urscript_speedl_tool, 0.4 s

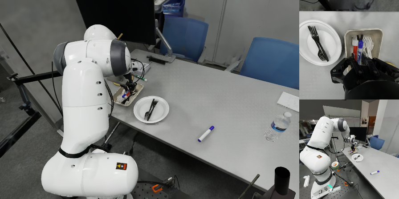R -197 789 857, 0 100 -1, -87 1 50, 35. Camera 866, -6 71 70, 100 8 0

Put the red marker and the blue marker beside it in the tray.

speedl(in_tool([-0.001, 0.003, 0.036, 0.00, 0.00, 0.00]), a=5)
rq_move(255)
